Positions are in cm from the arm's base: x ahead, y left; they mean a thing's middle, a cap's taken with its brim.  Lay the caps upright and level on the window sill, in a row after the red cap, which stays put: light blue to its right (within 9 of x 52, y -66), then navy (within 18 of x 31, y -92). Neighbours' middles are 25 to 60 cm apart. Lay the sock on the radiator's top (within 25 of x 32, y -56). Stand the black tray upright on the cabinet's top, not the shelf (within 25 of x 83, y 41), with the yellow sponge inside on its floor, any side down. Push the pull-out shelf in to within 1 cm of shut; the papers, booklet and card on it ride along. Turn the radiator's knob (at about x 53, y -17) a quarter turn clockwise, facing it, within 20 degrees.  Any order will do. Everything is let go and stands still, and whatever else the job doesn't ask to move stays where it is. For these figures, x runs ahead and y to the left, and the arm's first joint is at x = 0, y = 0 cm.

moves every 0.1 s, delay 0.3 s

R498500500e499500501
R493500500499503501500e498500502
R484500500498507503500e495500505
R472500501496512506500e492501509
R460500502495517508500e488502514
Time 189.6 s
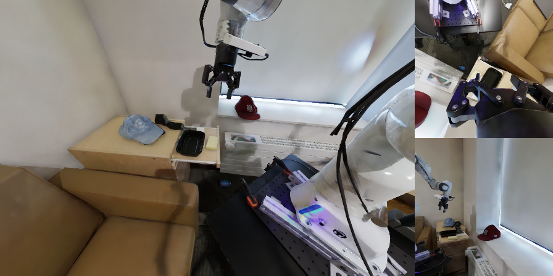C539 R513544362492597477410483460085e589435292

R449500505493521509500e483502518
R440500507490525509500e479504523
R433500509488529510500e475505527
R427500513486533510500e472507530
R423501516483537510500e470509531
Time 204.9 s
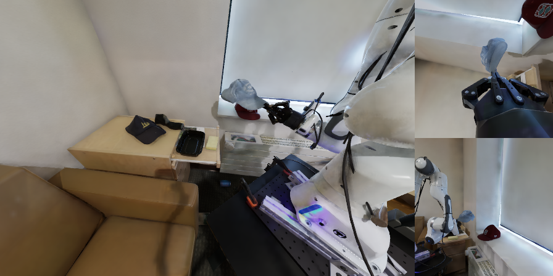C539 R576556390430486570500598520003e606449333

R551497513501508502497
R544498511501506502497
R545498511501507502497
R547498512501507502497
R551499513501508502497
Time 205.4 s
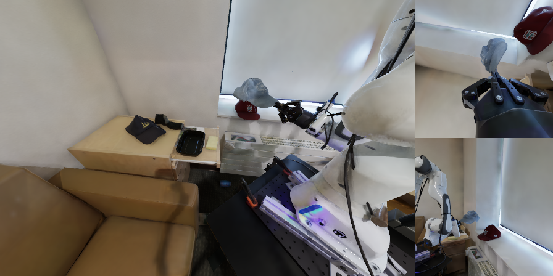C539 R592555394438485577502598521003e611449332

R544498512501507502497
R546500515501508502497
R548501517501508502497
R553502520501509502497
R544502517501508502497
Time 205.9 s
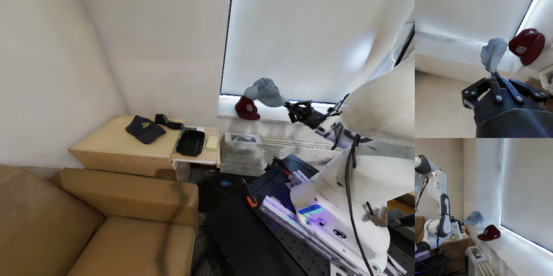C539 R607555396446485583504598520003e615451333

R545504519501508502497
R546505521502508502497
R550506525502509502497
R540505520502506502497e513515512
R539508523502506502497e513517514
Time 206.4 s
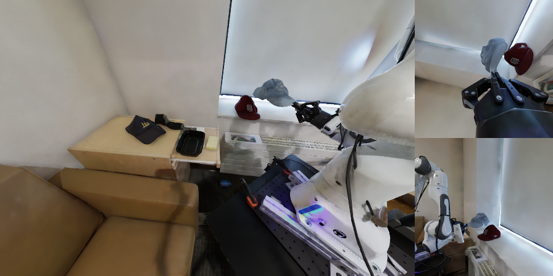C539 R621557401454486587506598519003e618454334

R540510526502507502497
R545512531502508502497
R534510525501505501497
R533513528501505501497
R535515531501505501497
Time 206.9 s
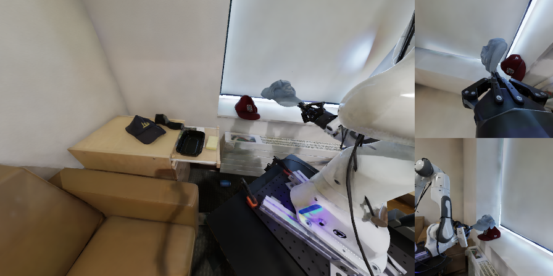C539 R633559407461485591507598519003e622457337

R540518536501506501497
R532516530501505501497
R532519532500505501497
R532521535500505501497
R536523540500506501497
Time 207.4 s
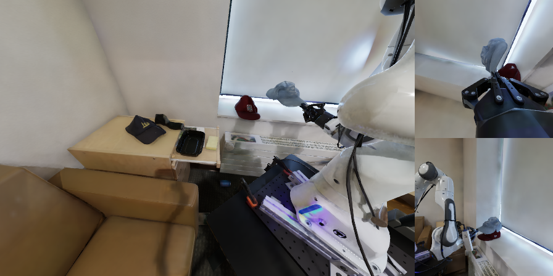C539 R645563416467484593509598520003e625464343

R531520534500504501497
R530522535500504501497
R532525536500505501497
R534527539500505501497
R533531541501505502497
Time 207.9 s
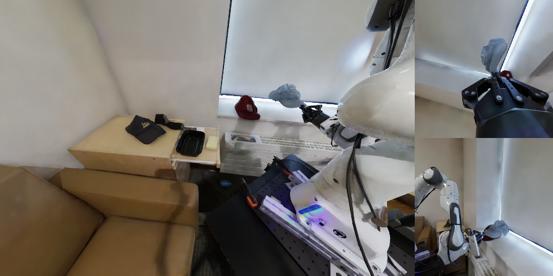C539 R653570426471484594510598519003e627471348

R532534541501505502497
R527531536501504501497
R524535534501504501497
R523538533501503501497
R519531527501503502497
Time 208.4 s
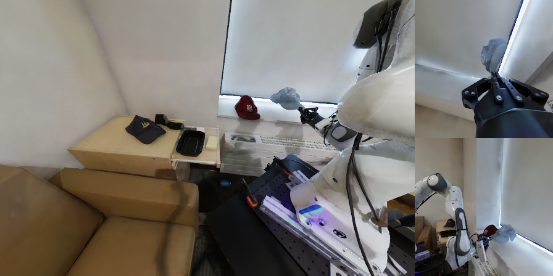C539 R662579437476485596510598518003e630481352

R515532524
R512531520
R511530519
R510522516
R509520515
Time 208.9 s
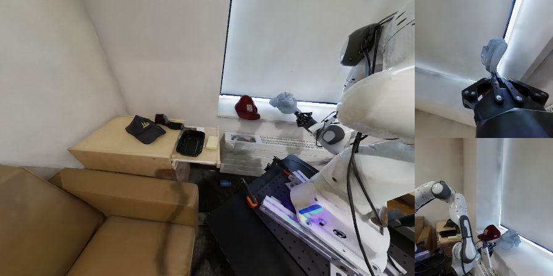C539 R665589443478485596511598518003e633491356

R508517513
R508515513
R507514512
R507513511
R507513511
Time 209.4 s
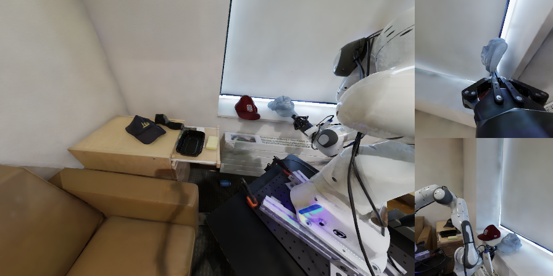C539 R665597446478485596510598518003e634500357

R507513510
R507512510
R507509510
R507507509
R507506508
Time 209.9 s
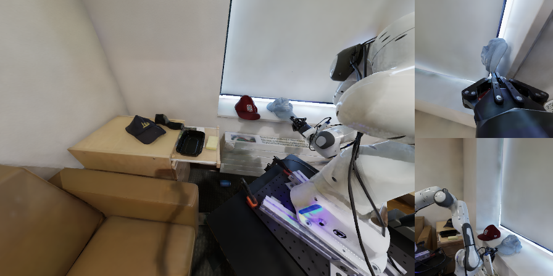C539 R665600447478484596510598518003e635503358

R507506507
R507505507
R506505506
R504504504
R502502502
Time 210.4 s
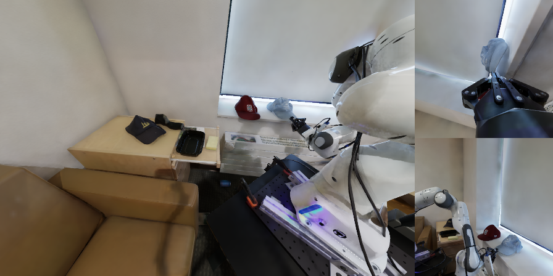C539 R666602448478484596510598519003e635505358

hold
hold
hold
hold
hold
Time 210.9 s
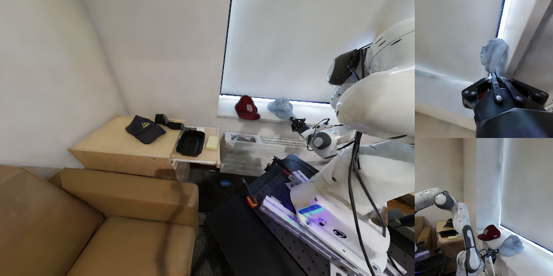C539 R667602449479483596509598519003e635506358

R500500499500500499527
R500500499500500499527
R500500499500500499525
R499500499500500499517
R498505499498500499508
R497509498
R497509497
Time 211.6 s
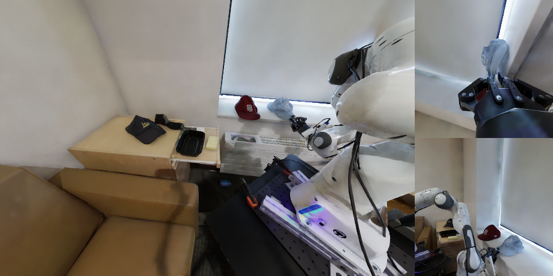C539 R668600450479481596510597521029e635506358

R497509497
R497509497
R497509497
R497509497
R497509497
R498505483
R500500469497500499500
R501496458497500499500
R494478452495500499500
R485459451495499499500
R472432460496498498500
R472435473498498498500
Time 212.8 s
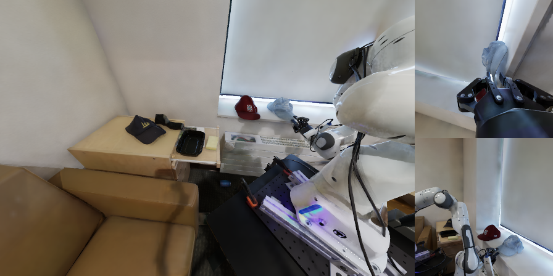C539 R670602445481484597510598518030e635503357

R464426477497498497500
R453427476495498497508
R459445479495498497508
R453442476495498497505
R446442473494497497511
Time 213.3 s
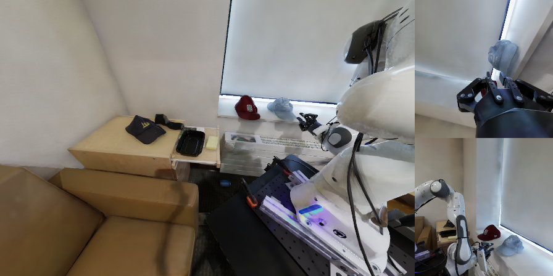C539 R665586434480490598510599512032e631484353

R437439468494497497512
R448449473496498497522
R443446471496498497513
R439445469496497497512
R451455473497497498515
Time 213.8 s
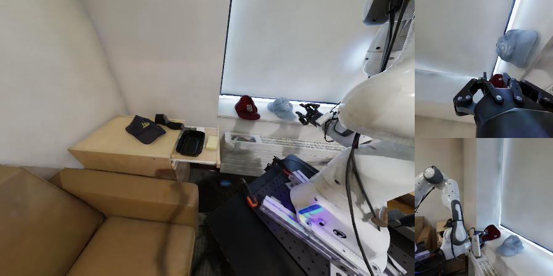C539 R652573430478498598512599505049e621465345

R446449471498497498511
R441446469497496498509
R451455473498497498512
R445449471499496498512
R440445469498496498510
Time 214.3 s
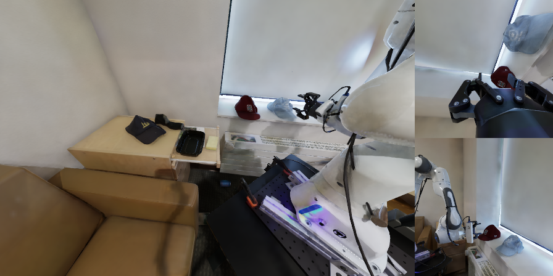C539 R635559423477506597514599497073e611447326

R451455473499496499500
R463463479502497500500
R477474484503498501500
R485485488502498501500
R488491492502498501500
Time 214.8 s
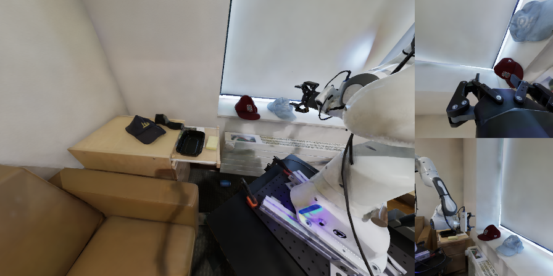C539 R622548417475512596517598492085e604437306

R489492494502497501500
R490492495502497501500
R492493497502498501500
R496494498
R498496499
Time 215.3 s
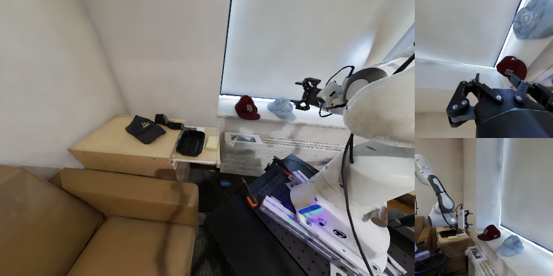C539 R619545415474511596517598493085e603436298

R500498499
hold
hold
hold
hold
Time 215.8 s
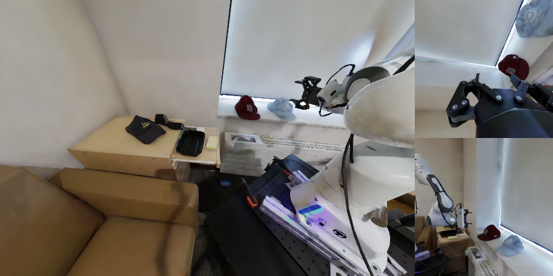C539 R617543414473510596516598494085e603435295

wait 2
R501502501
R498503504499499499500e500501506
R491508515497496498500e499501515
R477516530493492495500e496503529
R459525550489488492500e491506547
R436537569485484489500e484511564
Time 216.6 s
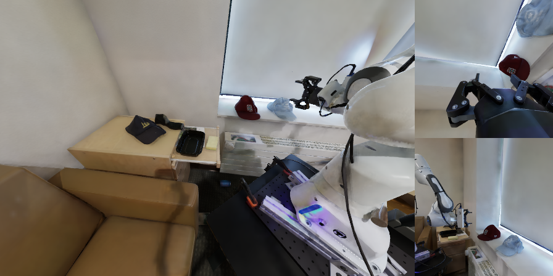C539 R616543414472509596516599495085e602436297

R411546582483481487500e475518579
R432540566487487490500e479516566
R408548567486485489500e468523572
R380556564486483487500e454531574
R405546550489488490500e462527558
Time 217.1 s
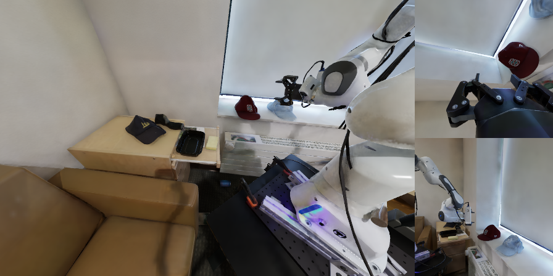C539 R592549431455524586528595488085e597438309

R369553544488485490500e449535560
R411542531491492493500e462528544
R374550521490489492500e448537544
R337560502488486491500e434547542
R366550499490489493500e445540533
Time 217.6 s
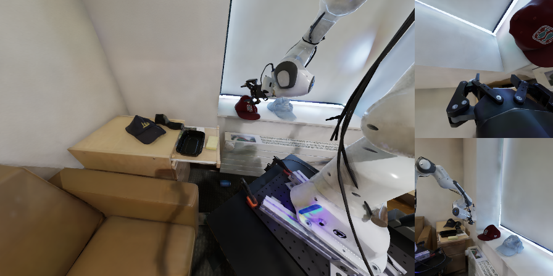C539 R550563445440540570542589484085e583446327

R339559477488487493500e433550529
R395545485492494495500e453539521
R375551464490493495500e445547516
R359556440488492495500e437553509
R389546450490494496500e450544506
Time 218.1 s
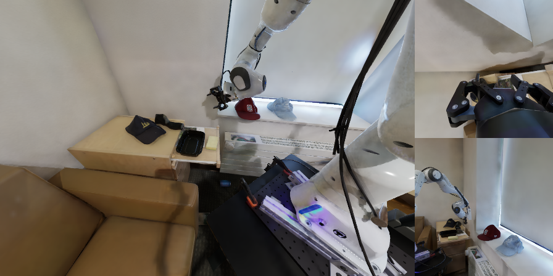C539 R497579438431552551552584485085e564457336

R382550431489493495500e445550500
R391550423489494495500e447551495
R423538445491498497500e462541498
R429537441491498497500e464540494
R443532448492500497500e470536494
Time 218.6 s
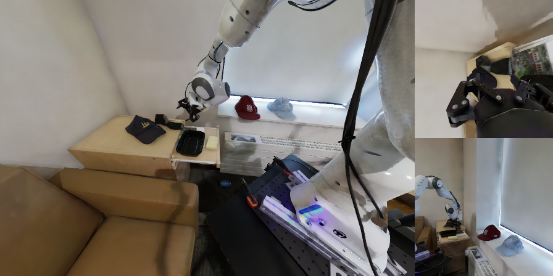C539 R453594413428560534558580483085e546470336

R457525460493501497500e477530496
R473518476495502497500e485523499
R486512491496503498500
R495507500497504499500
R498505503497504499500
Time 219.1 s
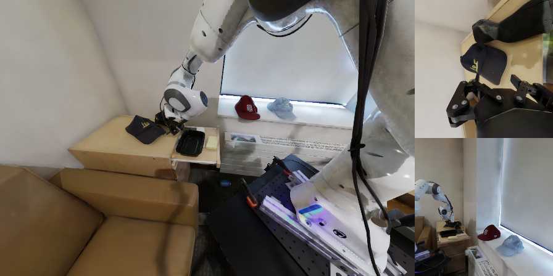C539 R432603391427564525562577482085e535480333

R499505501497504499500
R499505500497504499500
R498505499498503499500
R498504498
R498503499
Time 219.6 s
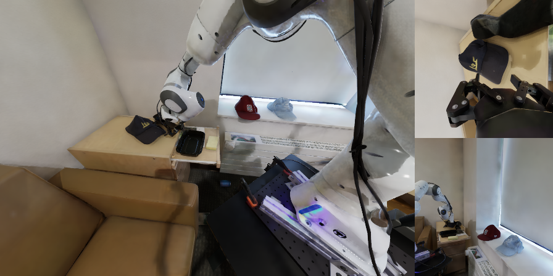C539 R431604392428565525562576480085e534482333

hold
hold
hold
R501498500
hold
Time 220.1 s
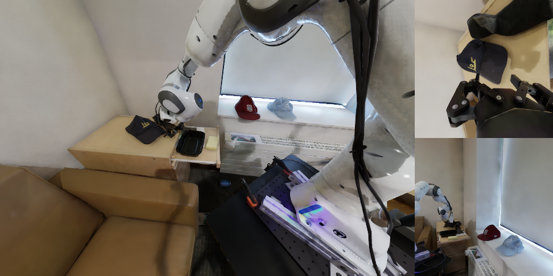C539 R430605391429566526562575476085e533484333

hold
hold
hold
hold
hold
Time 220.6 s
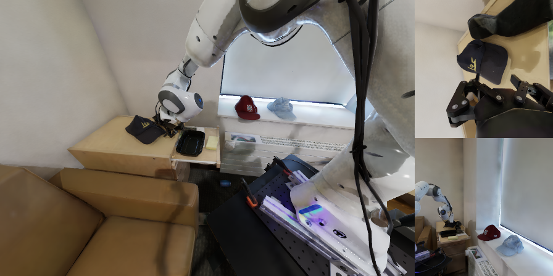C539 R430605392429566526562575478085e533484333

R497504499501500504500
R494509499503500509500
R492512500504499510500
R493517501504499509500
R493516500503499508500
R491512500503499508500
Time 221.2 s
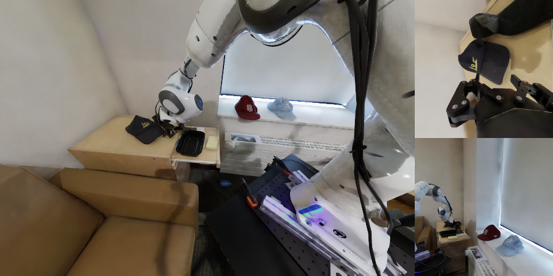C539 R429606392426562527558579478085e533485334

R489508501503498508500
R489505501504498508500
R489503502504499508500e492508493
R489502502504499508500
R489502501503499507500
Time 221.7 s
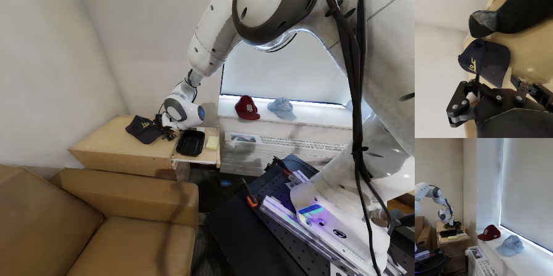C539 R426610393421554529551584481085e532488334

R488502500503498507500
R489502501503499506500
R489502502502499504500
R489503502502499503500
R488502502
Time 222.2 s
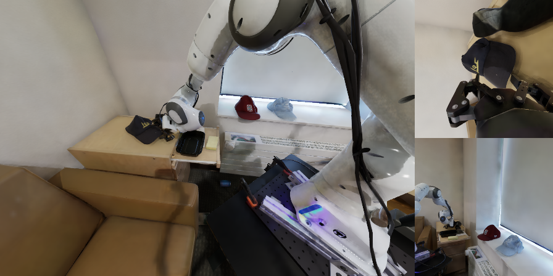C539 R423609394417547530544588483085e531490334

R494495500504499509481
R501488499506499515481
R507482498508499520466
R513479496509499522476e515492514
R514473497509499524468e518495519
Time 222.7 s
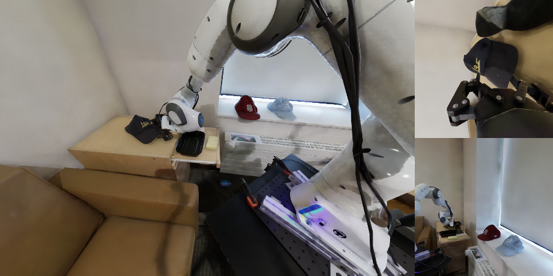C539 R421608394415543531540590485077e531491335

R511468499508499524478
R506464501508499525469
R500464499508499525479
R498475494506498518468e511510516
R499488490503497510474e509508513
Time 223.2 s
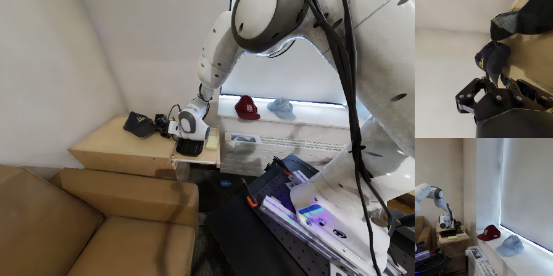C539 R422600396407514535514599496034e535491339

R500495490501497505483
R501497491501496504492
R500497490501496503500
R500498488501495503500
R500499490500496503500
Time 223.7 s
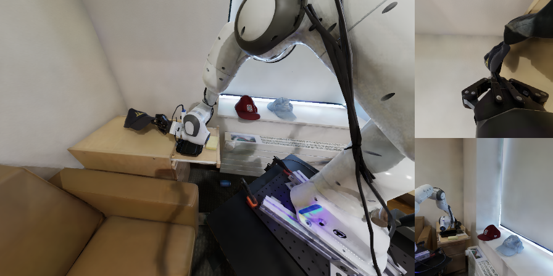C539 R422593398407498538498600501002e538493343

R501500493499498502500
R502500497
hold
hold
hold
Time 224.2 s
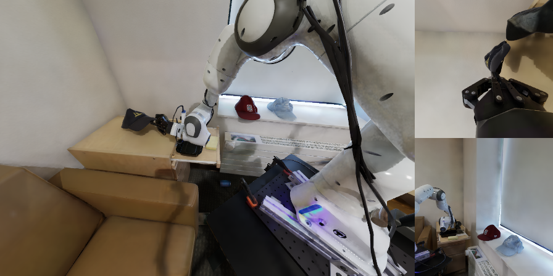C539 R422593395406495534496600503001e538494344

R506483499502499502499
R513468496505499504499
R519455494508499505499
R524448493509499504499e526462505
R527444491511499504499e530458504
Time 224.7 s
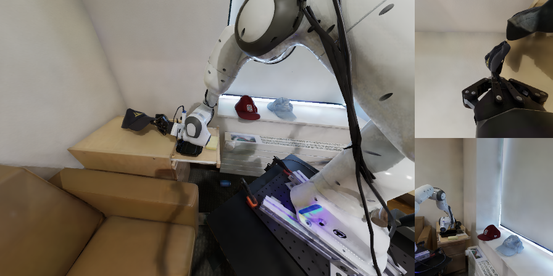C539 R422591395406493534493600503001e539493344

R528442490512500504499
R523458492509500502499
R515475492506501499499
R508488493504501498499
R503494494504501498499
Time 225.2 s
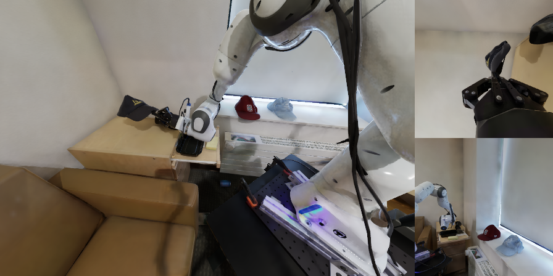C539 R430573394407480531483598512001e546484346

R502497496504501498499
R502497498503501498499
R501497499503501498499
R501496500
R500497501
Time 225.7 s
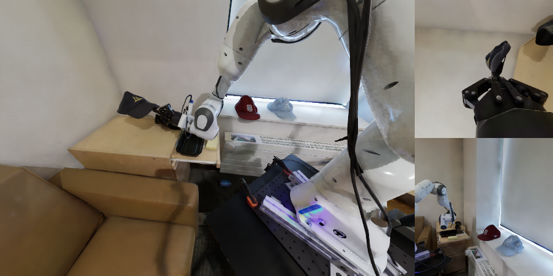C539 R432571392407480530483598514001e548480346

R500500502
R500502502
R500503502
R500503502
R500503502
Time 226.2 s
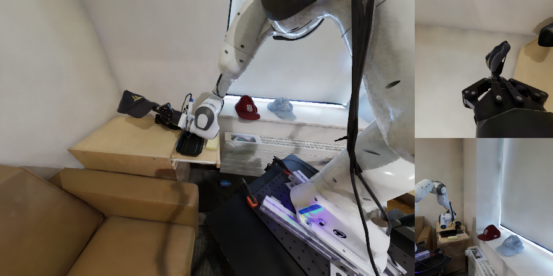C539 R432569392407480530484597517001e548479345

R499503502
R499502501
R498502500
R498502500
R498501499
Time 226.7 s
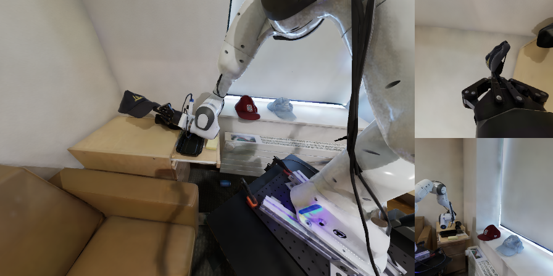C539 R433569393407480530485597517002e548479345

R498501500
hold
hold
hold
hold
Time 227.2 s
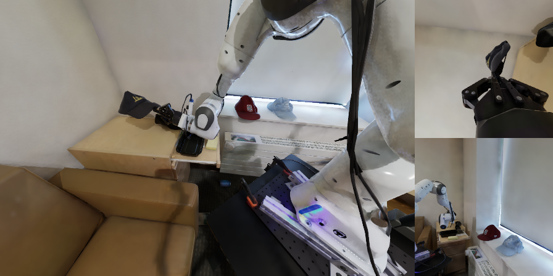C539 R432570392407481530485597517002e548478345

R513496499500501501498
R528493497500502501498
R542490495500503501498
R541488494500503502498
R547485492500503502498e529478504
R550482490501503503498e532477504
R555481488501503503498
R546482487502502503498
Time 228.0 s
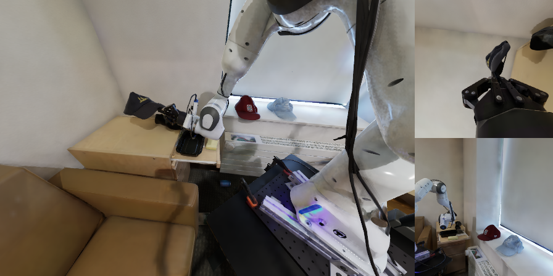C539 R441570393407482533487598516002e551475345

R546481484502501503498
R546479482502501504498
R549478481502501504498
R542481483502501503498
R544480484502501503498e528482498
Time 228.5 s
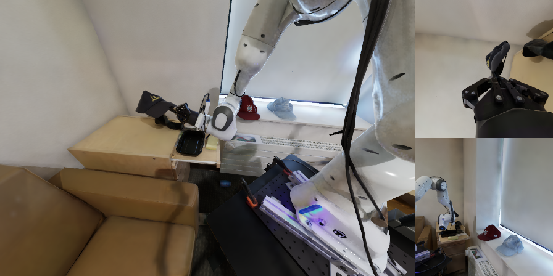C539 R455568393409482538488598517002e558469345

R547479484502500503498e529482497
R551478484502501504498
R543480485502501504498
R543479484502501504498
R544479483503500504498
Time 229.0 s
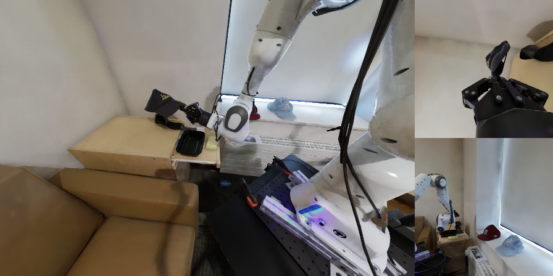C539 R470565390411481541488598517001e565464344

R548478482503501504498
R541480485503501503498
R543479485502501503498
R545478485502501504498
R549477485503501504498
